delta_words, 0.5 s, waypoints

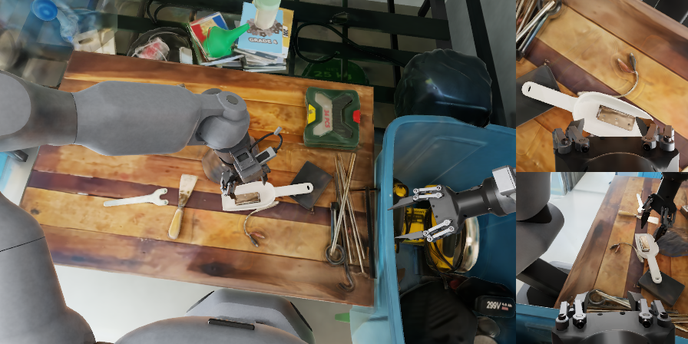R 281 739 160, -70 71 -9, -13 0 99, 57. L -20 874 268, 14 98 -15, -87 5 -48, 76. Camera 946, 0 94 34, 100 0 0

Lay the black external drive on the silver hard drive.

R right 0 tipaway 0 open 1 L right 47 up 1 away 7 tipnear 2 ccw 38 tipright 7 open 13
